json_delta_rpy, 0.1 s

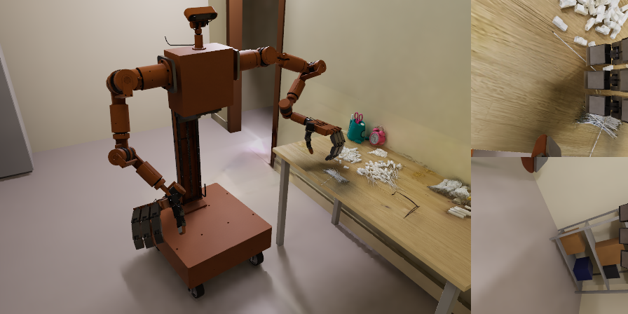R 505 -447 17, 58 15 -80, -16 98 6, 114, tips -129 -30 147, -226 -162 111, -205 -196 107, -176 -221 95. L 421 480 69, -12 -34 -93, 49 80 -35, 69, tips -134 55 132, -162 132 128, -138 161 127, -111 184 116. Base. Camera 1587 -911 987, -71 52 -47, 59 81 0

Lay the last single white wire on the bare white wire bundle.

{"left": {"grip": 0.56}}
